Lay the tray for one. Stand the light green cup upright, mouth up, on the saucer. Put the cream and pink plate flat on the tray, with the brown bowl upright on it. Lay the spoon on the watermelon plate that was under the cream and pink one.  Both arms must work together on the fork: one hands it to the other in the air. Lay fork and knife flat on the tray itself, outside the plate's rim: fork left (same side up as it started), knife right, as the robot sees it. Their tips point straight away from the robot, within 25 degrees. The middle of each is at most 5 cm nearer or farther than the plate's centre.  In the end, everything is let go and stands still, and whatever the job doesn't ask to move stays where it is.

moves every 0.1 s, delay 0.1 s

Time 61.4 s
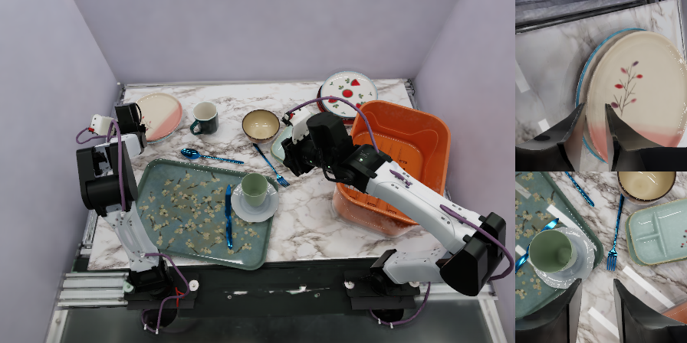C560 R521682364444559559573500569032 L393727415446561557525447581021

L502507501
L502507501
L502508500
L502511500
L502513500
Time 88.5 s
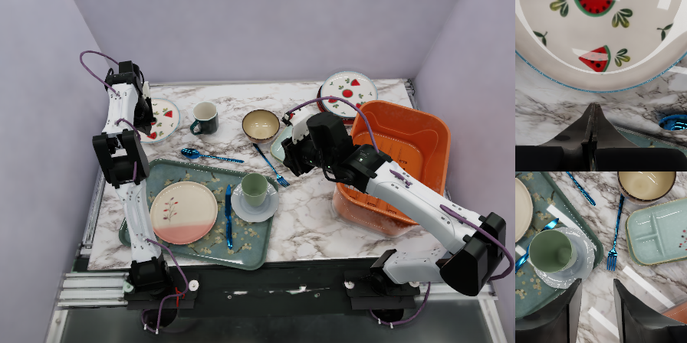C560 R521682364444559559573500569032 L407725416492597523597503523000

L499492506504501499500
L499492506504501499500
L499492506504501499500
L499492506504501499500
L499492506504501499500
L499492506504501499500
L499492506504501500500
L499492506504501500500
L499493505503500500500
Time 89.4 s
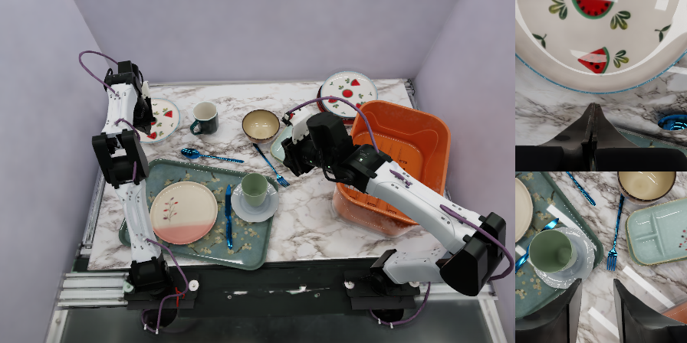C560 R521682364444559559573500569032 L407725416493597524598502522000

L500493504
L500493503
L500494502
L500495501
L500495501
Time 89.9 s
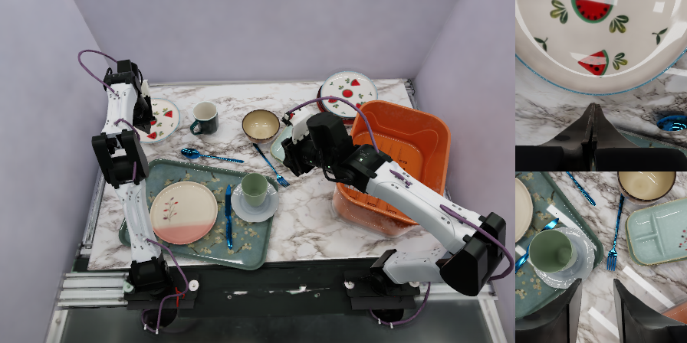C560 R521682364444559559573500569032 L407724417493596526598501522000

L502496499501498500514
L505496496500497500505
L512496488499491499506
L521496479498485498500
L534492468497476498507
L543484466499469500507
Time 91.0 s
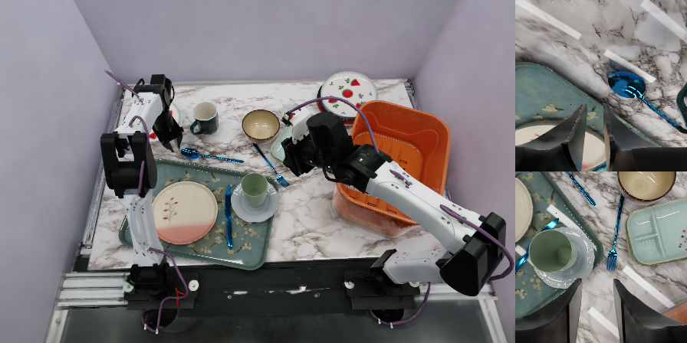C560 R521682364444559559573500569032 L434724399488599512578501562019

L574495479504448510505
L566497485504452512505
L557498490505456513500
L541504497504462513500
L528512495502468513500
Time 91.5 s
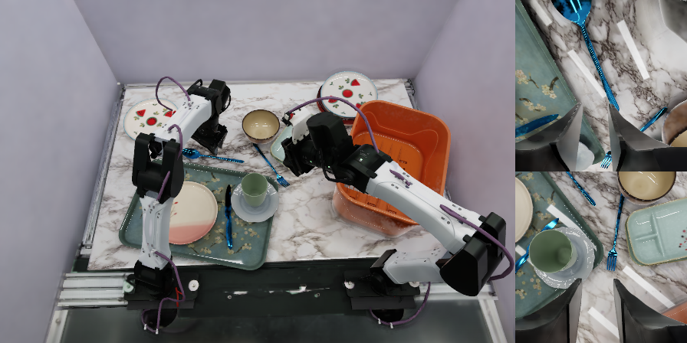C560 R521682364444559559573500569032 L468722397479597512542498591027

L510513492499475512500
L501511492499481512500
L494506491499488510500
L491505491499492509500
L490504491498495509500
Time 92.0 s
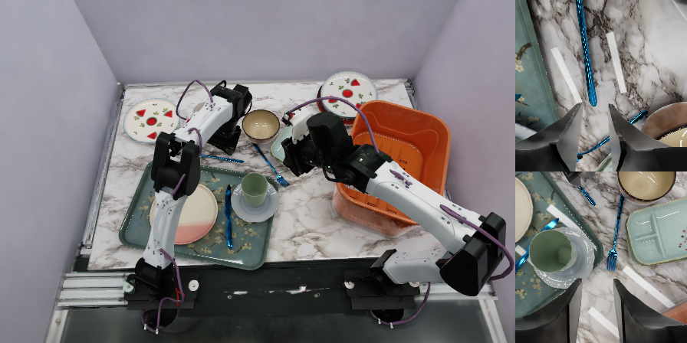C560 R521682364444559559573500569032 L476725398472596508521497598027

L489504491498496508500
L489504490497497508500
L490504490497498508500
L490504490497498508500
L490504490497498508500
L490504490497498508500
L490504490497498508500
L490504490497498508500
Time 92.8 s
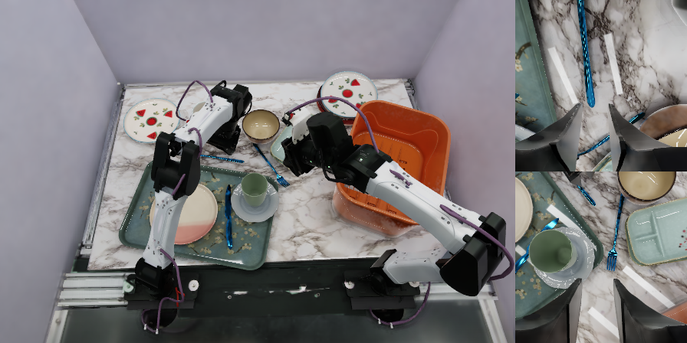C560 R521682364444559559573500569032 L475725398471595508518497598027

L491504491497499507500
L494504492497499505500
L496505494498500504500
L497505496498500503500
L498505496
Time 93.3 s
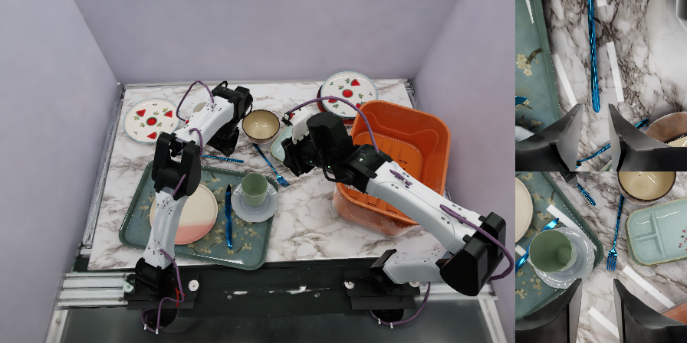C560 R521682364444559559573500569032 L473725397466594507517498599027

L498505496
L499505496
L499505497
L499505497
L499505497
L499504497
L499504497
L499504497
L499503497
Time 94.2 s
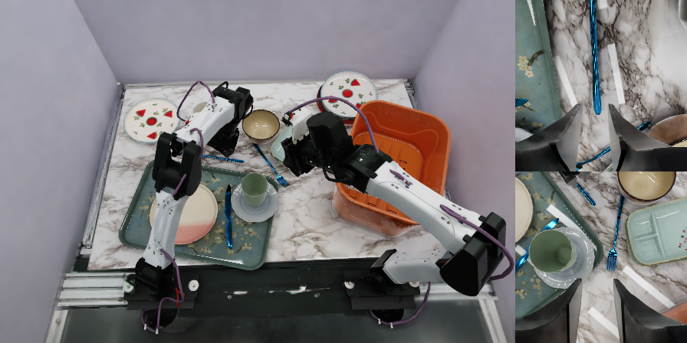C560 R521682364444559559573500569032 L473726396465593507517499599027

L499503497
L499503497
L499506498
L499509498
L499510498
L499512499499499500500
L500513501
L500512502
L500513502
L501513503
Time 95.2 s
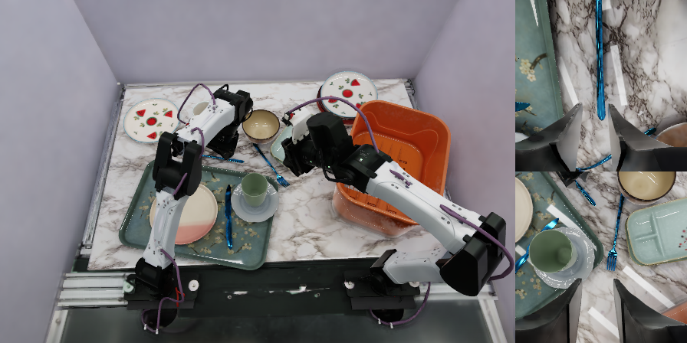C560 R521682364444559559573500569032 L473728395464593505516501599027

L501512503
L501512504
L500513503
L500512503
L500513502
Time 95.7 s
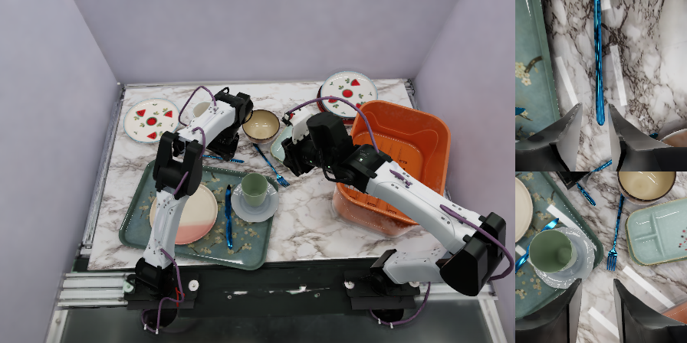C560 R521682364444559559573500569032 L473731396464593505516501599027

L501513503
L501512503
L501513503
L501514502
L501512502
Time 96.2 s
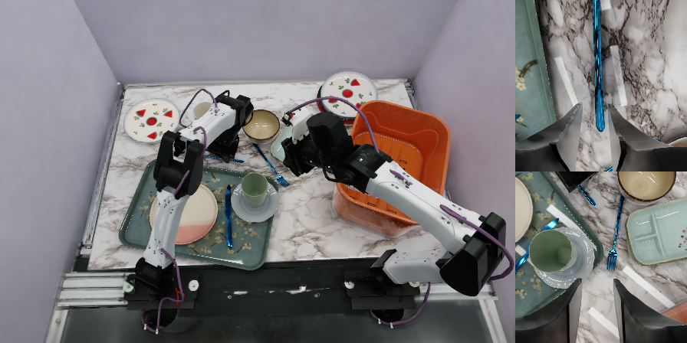C560 R521682364444559559573500569032 L473734396464593505516501599027

L500512502
L500512503
L500514502
L501514502
L501512502
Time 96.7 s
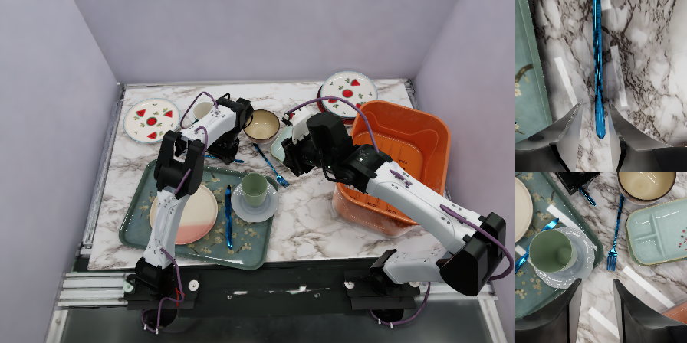C560 R521682364444559559573500569032 L473737396464593505516501599027

L501512503
L500500500500500500500
hold
L500499500
hold
L500501502500500500487
L500503503500500500487
L500504503500500500476
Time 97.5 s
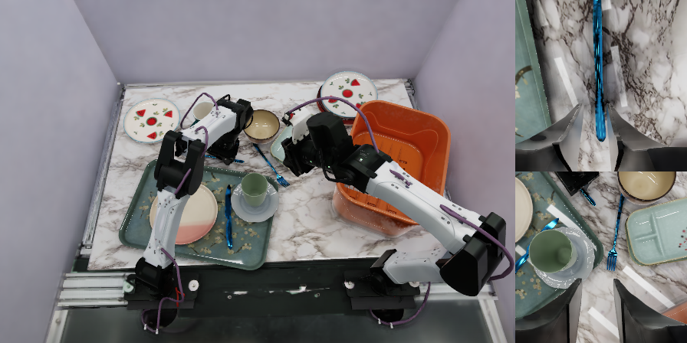C560 R521682364444559559573500569032 L473737396464593505516501599020

L501504503500500500485
L500503502500500500492
L500501502500500500492
L499495501500500500492
L499490501
L496481499
L494472499
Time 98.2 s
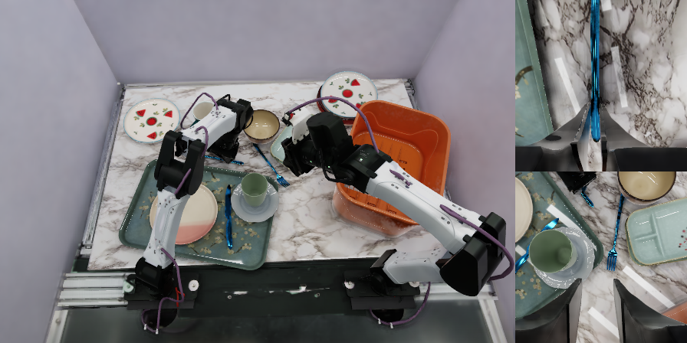C560 R521682364444559559573500569032 L472737395463593504516502599009

L485463498500504498492
L478454497500507496492
L462447498500514493492
L449444497499519491492
L435451498496528490492
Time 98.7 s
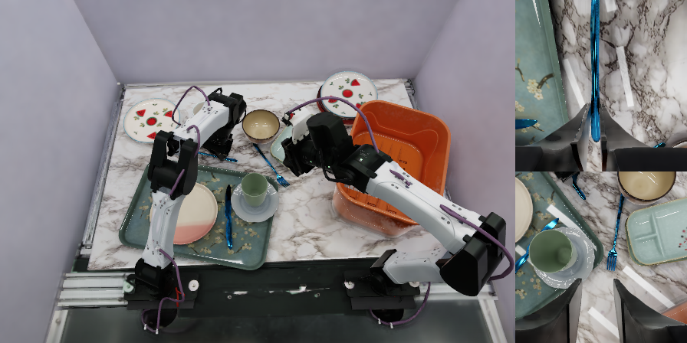C560 R521682364444559559573500569032 L465729394464593503521505598009

L429461503496535489492
L426473513497544489492
L425481521499551489492
L430485535503557491492
L435487548507560492492
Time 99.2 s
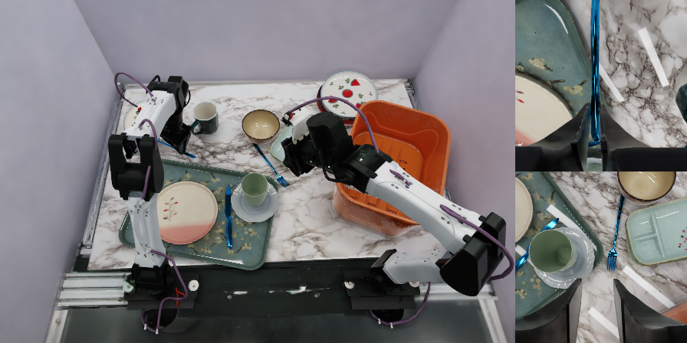C560 R521682364444559559573500569032 L434720394475597503552511585009

L445493559510559495492
L453505560510557497492
L465511551509549498492
L473509545509542499492
L483502537510532499492
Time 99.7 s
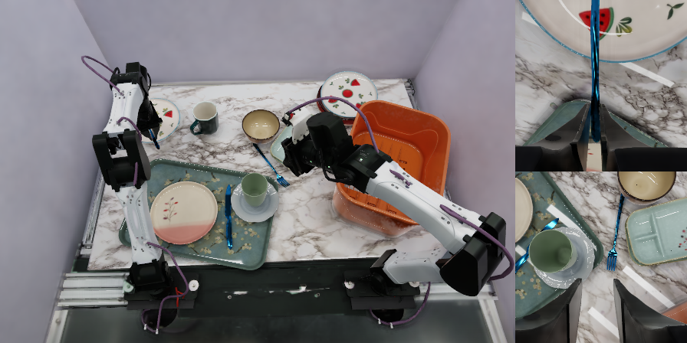C560 R521682364444559559573500569032 L412722409486598516589505544009

L489498531510524499492
L495495523509517498492
L497494519509511498492
L498493517509508498492
L498492516509505498492
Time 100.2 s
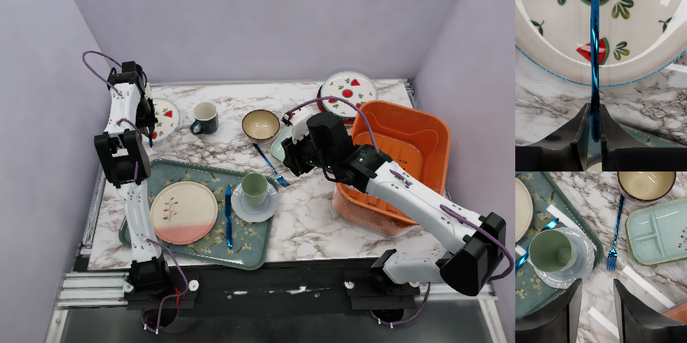C560 R521682364444559559573500569032 L408725414490597520597505525009

L499493516508505497492
L499493515508504497492
L499493514508504497492
L499493514508504497492
L499493514508504497492
L499493514508504497492
L499493514508503497492
L499493514508503497492
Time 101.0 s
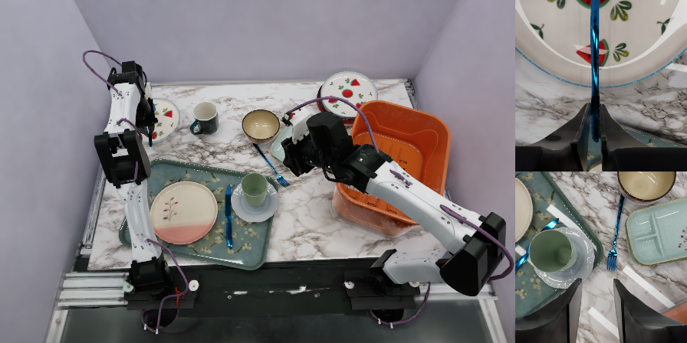C560 R521682364444559559573500569032 L408725414490597521597505523009

L499493513507503498492
L499493511506503498492
L500493511506503498492
L500493511506502498492
L500493511506502498492
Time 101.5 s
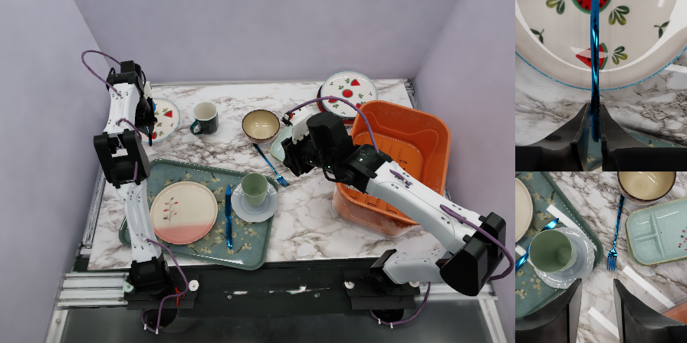C560 R521682364444559559573500569032 L408725415491597522597503522009

L499493510506502498492
L499493510506502498492
L499493510506502498492
L499493510506502499492
L499493510506502499492
L499493509505502499492
L500494508504502499492
L500494507504501499492
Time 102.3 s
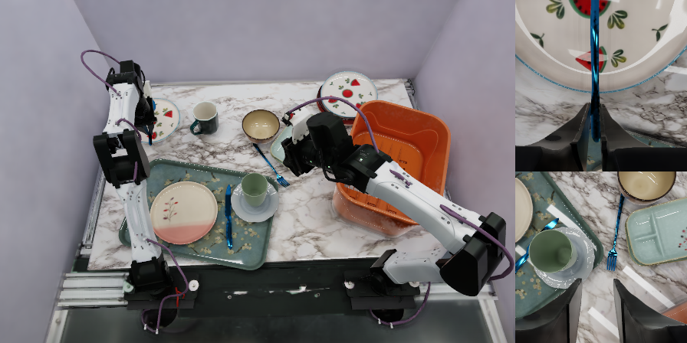C560 R521682365444559559573500569032 L408724416492597524598503522009

L500494507504501499492
L500494507504501499492
R498501503 L500495508504501499492
R496503505 L500496509504501499492
R490507514500499498500 L499500511504500499492
R484512522500499497500 L499505513504499499492
R475516536501498495500 L499509515504498499492
R469517546503498495500 L499513516504497499492
R462518558504497494500 L499512515505497499492
R458521565505497493500 L499509514505498500492
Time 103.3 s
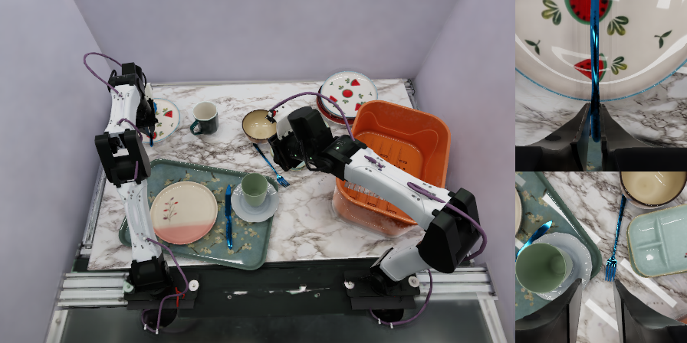C560 R512692375448566555571497570032 L408729417492597523597502522009

R456524570505497493500 L499508512505498500492
R457526570505497492500 L500511509504498500492
R463525564505497492500 L500514506502498499492
R468524559505498491500 L501514505502498499492
R479522546503498491500 L500510507503498499492
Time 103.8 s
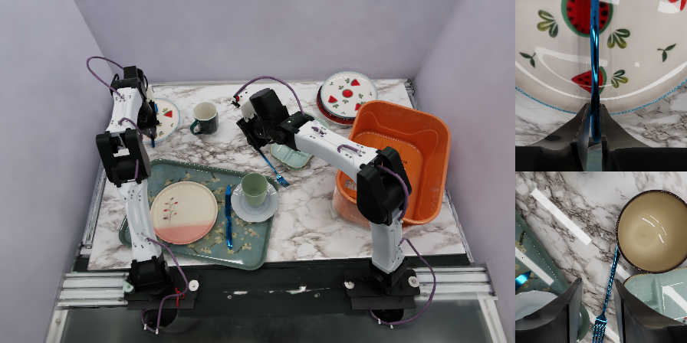C560 R493705400451568554567490573032 L408732419492597525597502522009

R486521537502499491500 L500512506503498499492
R495519524501499493500 L501509505502498499492
R501515517500500494500 L501508504
R505510509500501495500 L501508504502498499520
R506505508500501496500 L501508504502498499520
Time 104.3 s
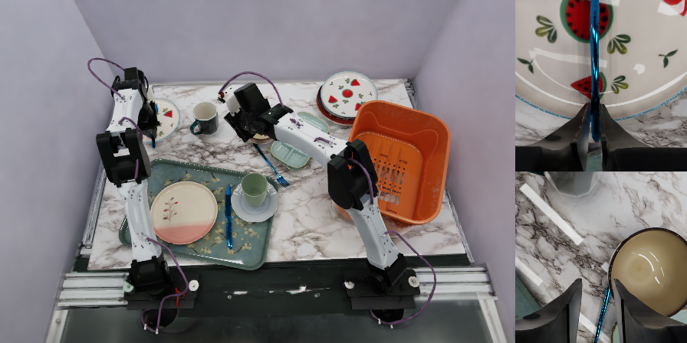C560 R487711409453570554565486575032 L407733419492596526597502523010

R506502505501501497500 L501507504502498499518
R506502505501501497500 L501503504
R506502505 L501500504
R506503505 L501499503
R506502505 L501494502
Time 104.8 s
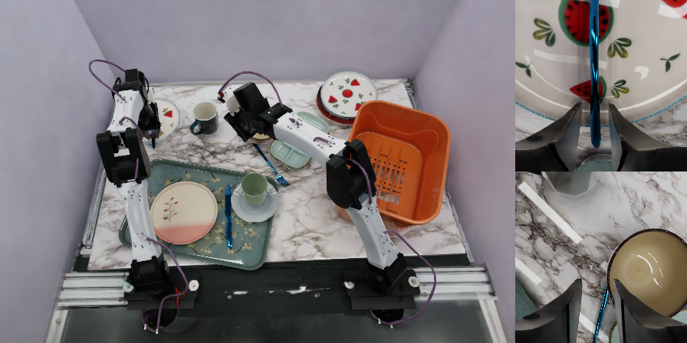C560 R487711409454570554565485575032 L407735420492596526597502523028

R506502505 L501490502
R505502505 L501482501
R506503505 L502474500
R506502505 L501463497503498500500
R506502505 L500457493505498500500
R505503505 L498448482508497501500
R505502505 L495436474513496502500
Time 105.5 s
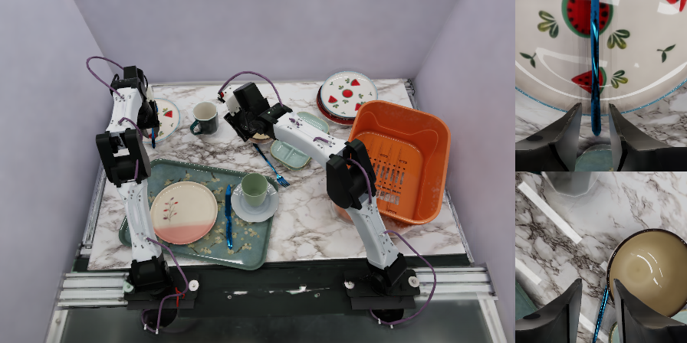C560 R487711410454570554565485575032 L408731418492597525597502523028

R505502504 L491425465520495504500
R505502505 L486420465528494506500
R505502505 L483421460533493507500
R505502504 L481423458536492509500
R505502505 L480424456537491510500
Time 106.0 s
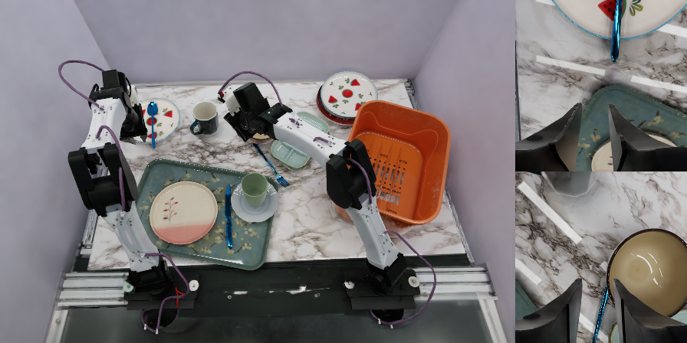C560 R487711410454570554565485575032 L406709397487591539596502529028

R505503504 L479425455537491511500
R505502504 L479425454536490513500
R505502504 L479427451534489514500
R505502504 L481429449532488515500
R505502505 L481431447531487515500
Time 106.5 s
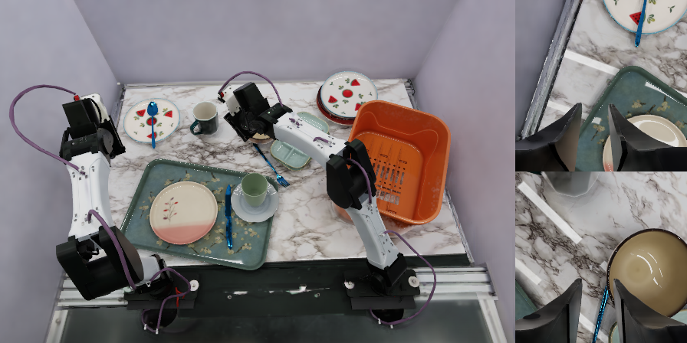C560 R487711410454570554565485575032 L399684373469567568591500541028

R505503505 L481438450527487515500
R505502504 L482444454524487514500
R505502504 L485455464519490512500
R505502503 L487465472515491511500
R504502503 L491475483510495508500
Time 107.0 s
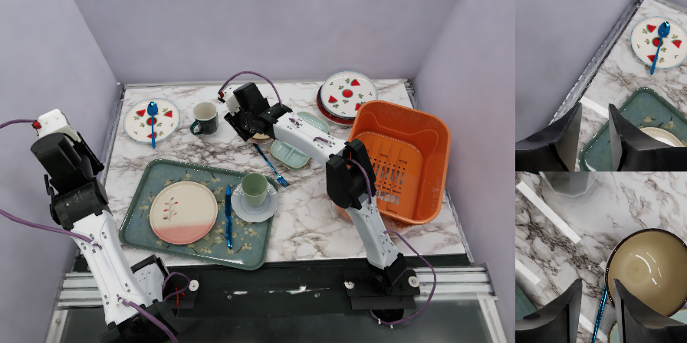C560 R487712410454570554565484575032 L394663352448537577582499557028

R504502503 L493482491508497507500
R504502503 L495487498505499505500
R504502503 L497491502504500504500
R504502503 L498491504504501504500
R504502503 L498491505504501504500
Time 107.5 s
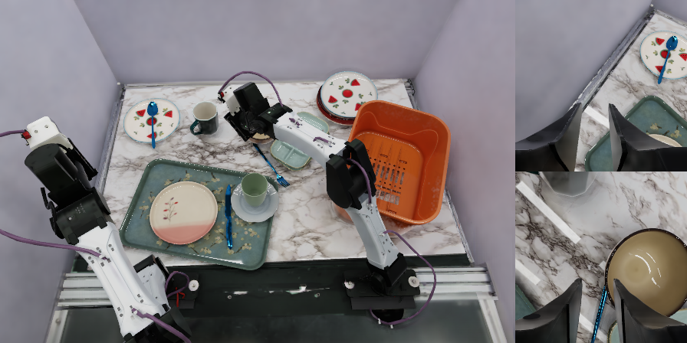C560 R487712410454570555565484574032 L392660348442532575579499561028

R504502503 L498491505504501504500
R504502503 L498491505504501504500
R503502502 L498491504504501504500
R502501501 L498492504504501504500
L499492504503501503500
L499492503503501503500
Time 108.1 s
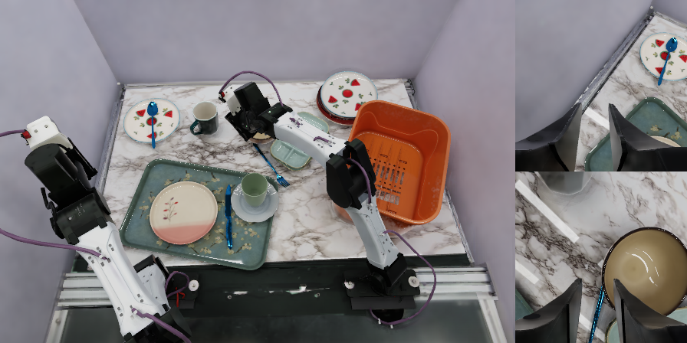C560 R488712410455571555565484574032 L392659348442531576579499561028

L499492503503501503500
L499493503503501503500
L499493503503501503500
L499493503503501503500
L500493503503501503500
L500493503502501503500
L500493503502501503500
L499493502502501503500
L499493502502501502500
L499494502503501502500
L500493503503501502500
L500494503503501502500
L500493503503501502500
L500493503503501502500
L500494503503501502500
R500501501 L500493503503501502500
R501503502 L500494503503501502500
R502509503 L500494503503501502500
R503515505 L500493503503501502500
R503523505 L500494503503501502500
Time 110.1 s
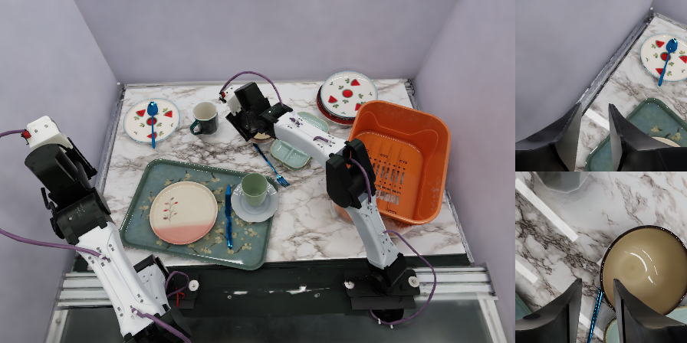C560 R489713411456571555565483574032 L392659348442530576579500561028

R503530505 L500493503503501502500
R503536503 L500493503503501502500
R501535503 L500493503503501502500
R500529502 L500493503503501502500
R498523502 L500494503503501502500
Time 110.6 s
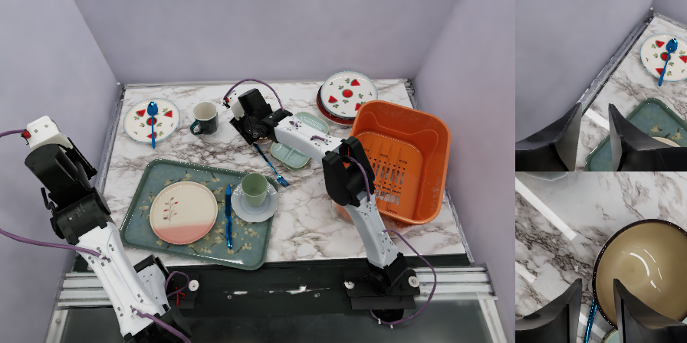C560 R491722413458572555566482573032 L392659348442530576579500561028

R497516501501498502500 L500494503502501502500
R497512500500498502500 L500496502
R498510498 L500497501
R498509497 L500497501
R499509497499498501468 L500497501
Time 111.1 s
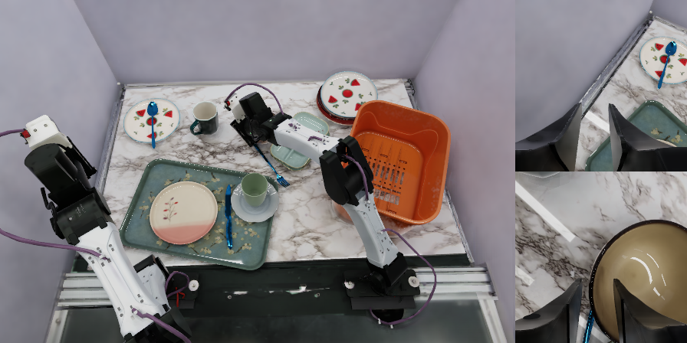C560 R491725414458571556566482573032 L391658348442529576579500561028

R498509496499498501468 L500497501
R498509496499498501480 L501497501
R499507497500499501495 L500497502
R499506497500499501495 L500497501
R499506497500499501495 L500497501
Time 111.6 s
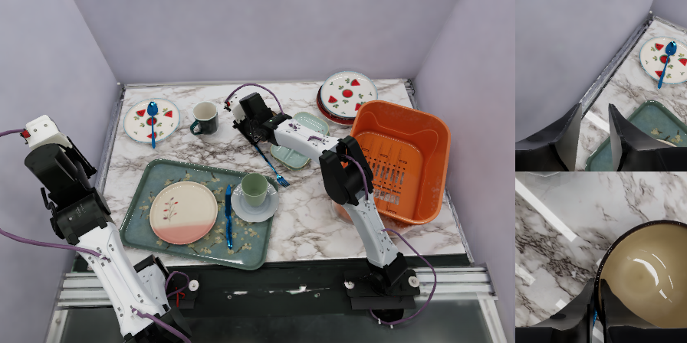C560 R491726414457571555566483574006 L391658348442529576579500561028

R499505497 L500497501
R499504497 L500498502
R499499497 L501497502
R499495497 L500498501
R499487496 L501498501
R499480496 L501498501
R498470494 L501498501
R496461493 L501498501
R490453488502496503495 L501498501
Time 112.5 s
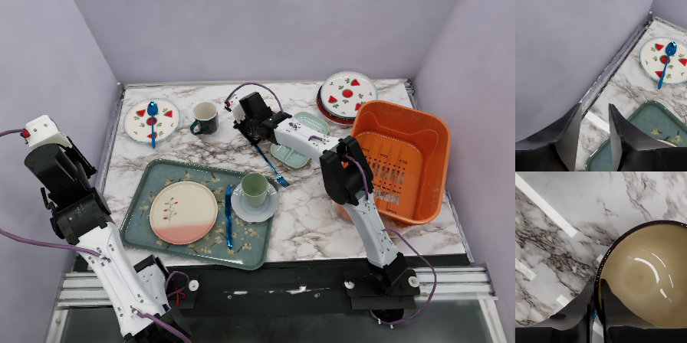C560 R492725413459574553565483574006 L391658348442528576579500561028

R483446484504495505495 L500498501
R475445474505492505495 L500498501
R468441464506490506495
R458439451507486507495
R452438443508484508495
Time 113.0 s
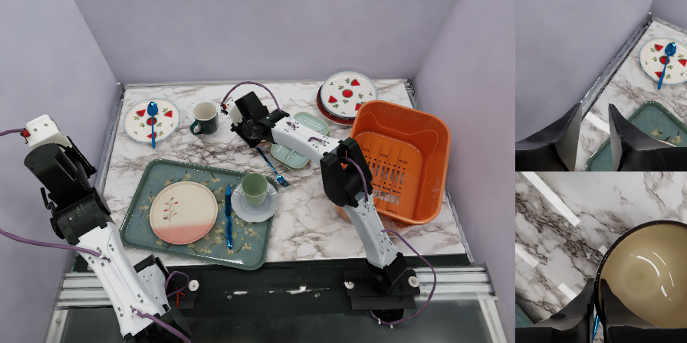C560 R490723406459578548561485578006 L391658349442528577580500560028

R450445436507482509495
R451454433506481508495
R452462431505481507495
R452465432506481507495
R451464432506481508495
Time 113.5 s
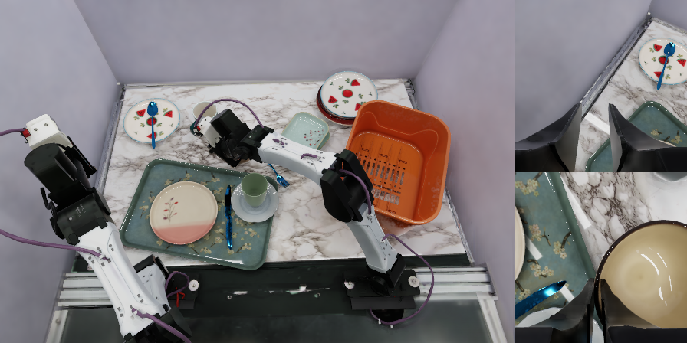C560 R473716382449577538544486589006 L392658349442528577580500560028

R451461432506481508495
R451458432506481510495
R452457433505482510495
R453457435505482510495
R453457439505483510495
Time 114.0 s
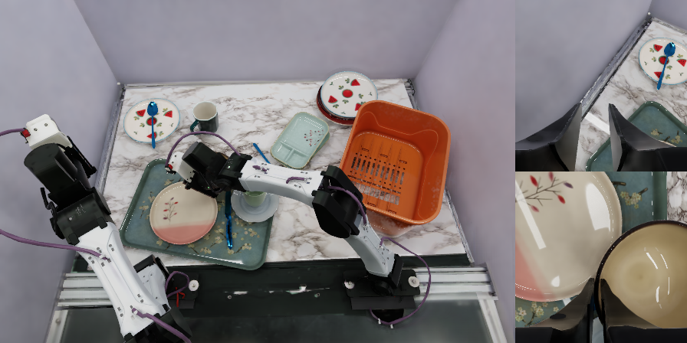C560 R458717356442578525523486596006 L392658349442528577580500560028

R455462446504485510495
R460472452503486508495
R469486461502488506495
R476493467502490504495
R482493476502493504495
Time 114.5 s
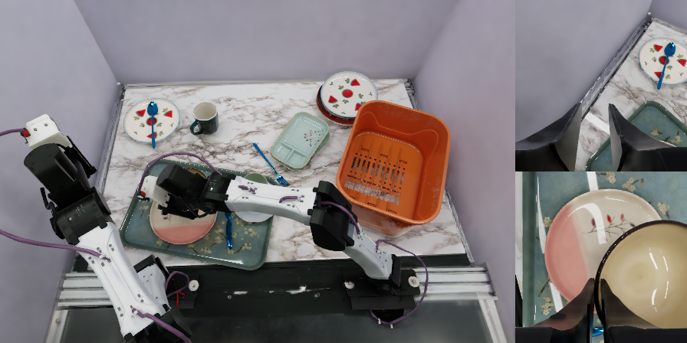C560 R444710337435574516508485599006 L392658349442528577580500560028

R484488483502494505495
R485482489503495507495
R486479493503496508495
R487478493503497508495
R487478493503497508495
